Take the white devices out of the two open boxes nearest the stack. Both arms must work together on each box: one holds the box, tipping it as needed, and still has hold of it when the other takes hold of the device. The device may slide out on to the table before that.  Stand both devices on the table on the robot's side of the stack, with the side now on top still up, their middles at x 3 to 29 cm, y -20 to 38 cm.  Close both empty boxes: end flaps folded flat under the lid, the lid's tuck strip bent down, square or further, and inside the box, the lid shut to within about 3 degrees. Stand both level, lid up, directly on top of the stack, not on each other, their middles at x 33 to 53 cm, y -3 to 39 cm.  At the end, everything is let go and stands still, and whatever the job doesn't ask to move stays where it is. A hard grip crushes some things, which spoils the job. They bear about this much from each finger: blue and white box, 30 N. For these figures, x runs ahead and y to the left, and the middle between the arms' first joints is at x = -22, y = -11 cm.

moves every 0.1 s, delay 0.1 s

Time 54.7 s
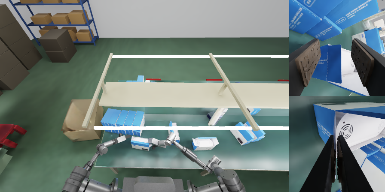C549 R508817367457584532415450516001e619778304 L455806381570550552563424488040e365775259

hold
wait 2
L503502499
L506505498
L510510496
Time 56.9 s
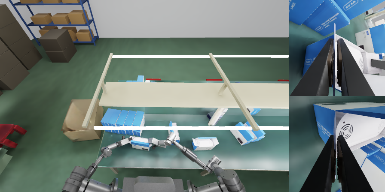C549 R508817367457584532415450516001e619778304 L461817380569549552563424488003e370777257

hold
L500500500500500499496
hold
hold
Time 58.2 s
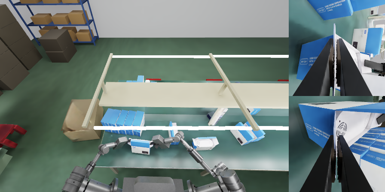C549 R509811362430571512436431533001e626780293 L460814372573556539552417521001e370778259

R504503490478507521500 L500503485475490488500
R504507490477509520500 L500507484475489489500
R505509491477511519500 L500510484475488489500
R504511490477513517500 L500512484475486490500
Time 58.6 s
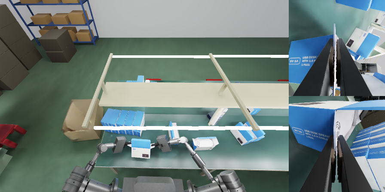C549 R511812358412547502464430562001e625783279 L460815366578556529533425558001e373779258

R503514489477513516500 L500513484475486491500
R502516490477515514500 L501515484475485492500
R502518490476516512500 L501517484476484493500
R502519491475516510500 L501518484475484494500
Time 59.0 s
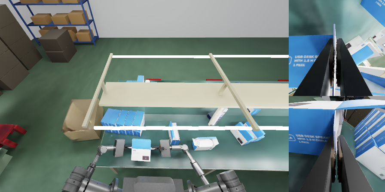C549 R512818354404526510496451587001e618785263 L460821359578557525508451587001e378780253

R502521491475515508500 L501520485475484495500
R501522494473512505500 L501521488473487497500
R501524497471509503500 L501522491471491499500
R500516503472504501500 L501513500472495500500
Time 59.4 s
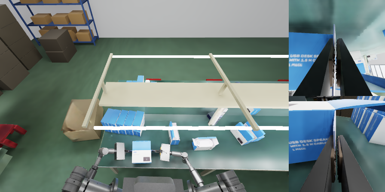C549 R512827352405523521519490598001e612785253 L460831352576563516487491599001e383781252

R500508508471501500500 L501505506472498500500
R500502509478500500500 L501500508478499500500
R500501507484500500500 L501498508483500500500
R500501506487500500500 L501499506486500499500
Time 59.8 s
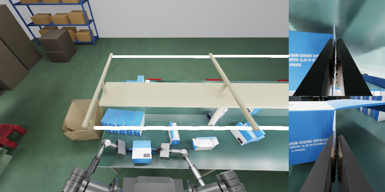C549 R513831355405528514522528594001e612786260 L460834353575566494482528594001e383783269

R500502505489500500500 L501499506489500499500
R500502504489500500500 L501499504489500500500
R500501504489500500500 L501499504489500500500
R500499501492500500500 L501499502492500500500
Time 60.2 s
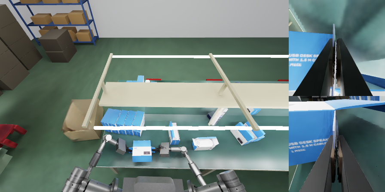C549 R513832356405530509522544587001e612786266 L461834355574564482482545588001e383783280

R500497499495499500500 L501497499495500500500
R500496495 L500495495
R500495493501500500500 L500494493
R500495490504500500500 L500495490504500500500
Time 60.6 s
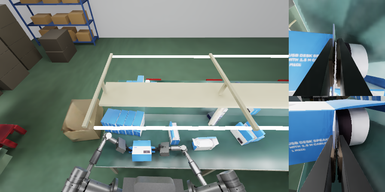C549 R513830356405530507521550584001e613786267 L460832355574563478482550585001e383783282

R500496488506500500500 L500496489506500500500
R500499485510500500500 L499499486510500500500
R500500483513500500500 L500501484514500500500
R501502482513500500500 L500503483513499500500
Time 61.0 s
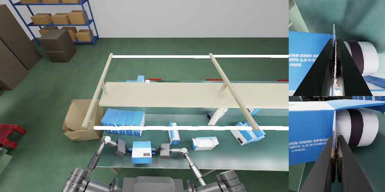C549 R513828351405529511522538590001e613786259 L460830350574565486483538591001e382783272

R501504481512501500500 L499505482512499499500
R500504481510501500500 L499505482510500499500
R500504482508500500500 L499505481508500500500
R500502483505500501500 L500503482505499500500
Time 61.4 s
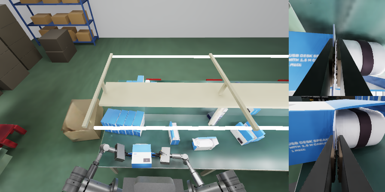C549 R512829343405527516522521595001e612784248 L460832342575566498484521596001e383782256

R500501483503500501500 L500502482503499500500
R501501487 L500501488
R501500492 L500501492
R500500497 L500500496
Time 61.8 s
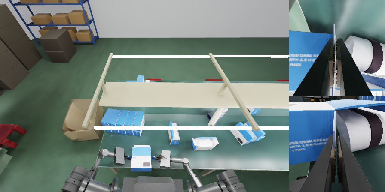C549 R512830336405526517521517596001e611783242 L460833336575566502483517597001e383780247

hold
hold
hold
R500494499502500500500 L500494500501500500500
R500488499503500500500 L500488500503500500500
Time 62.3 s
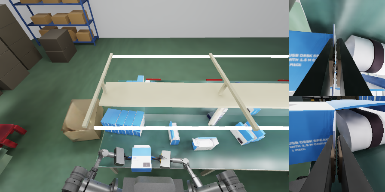C549 R512829336405526517521516596001e611783240 L460832336575566502483516597001e383779245

R500473498507500500500 L500474499507500500500
R501461497511500500500 L500462499510500500500
R502457504520497499500 L502457507520503500500
R504455510528494498500 L503455515528506501500
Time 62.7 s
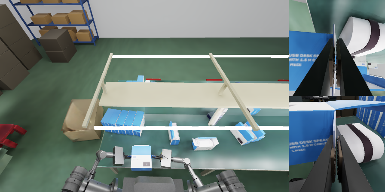C549 R512816336405523520521502598001e612782238 L460819337576564511484502599001e383778241

R505461519531489497500 L504462524531511502500
R506469526532485495500 L506469532532516504500
R506475531531484491500 L507474537532517507500
R505478534531484487500 L508477539531517509500
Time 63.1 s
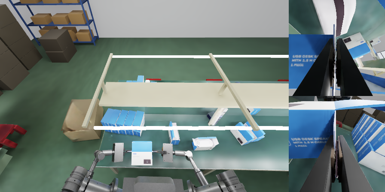C549 R514801345403522513502456590001e619783249 L462805348577558526503457590001e379777243

R506481534531484485500 L507480540531517511500
R505483535530485484500 L508481541531516512500
R505489535529487481500 L509486540531514514500
R504494535530489479500 L508491539531512515500
